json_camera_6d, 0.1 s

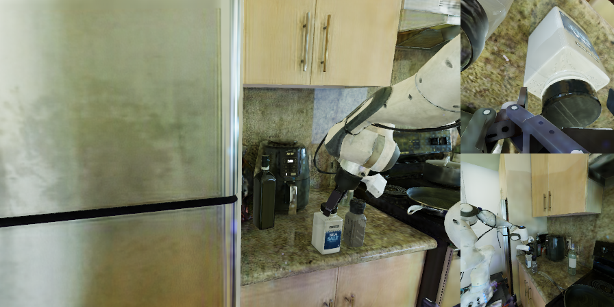R 348 200 859, -26 87 41, -62 17 -76, 83. Camera 530, 0 -98 -22
{"arm": {"position": [0.348, 0.200, 0.859], "rotation": [0.739, 0.456, -0.496, -0.621, 0.173, -0.764], "gripper": 0.083}}

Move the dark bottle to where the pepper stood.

{"arm": {"position": [0.347, 0.196, 0.858], "rotation": [0.737, 0.459, -0.496, -0.621, 0.170, -0.765], "gripper": 0.083}}
